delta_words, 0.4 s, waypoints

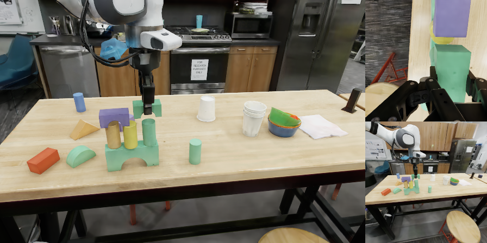R -89 294 585, -1 100 0, -25 0 97, 36. Camera 487, 1 50 87, 100 -3 0

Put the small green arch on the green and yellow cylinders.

R left 8 down 6 near 2 tipaway 0 close 36
